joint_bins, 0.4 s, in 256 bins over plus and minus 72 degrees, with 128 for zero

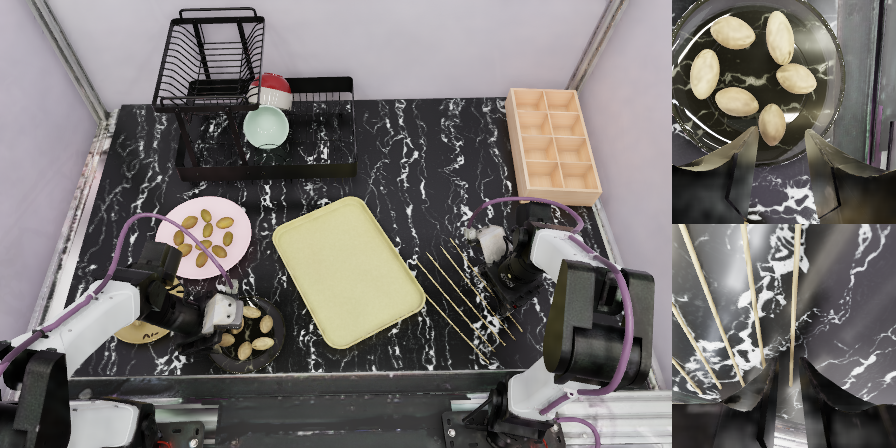R joints -13 90 45 -39 -6 -41, 227 -361 21, 12 8 -99, 48 -88 -1, 17. L joints -12 76 35 -43 40 78, 175 188 48, -4 -64 -76, -100 3 3, 38. Camera -151 -25 956, 53 -1 -85, -4 -100 -1

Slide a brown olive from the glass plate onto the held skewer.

129 130 126 131 129 128 47 128 131 124 135 128 128 112
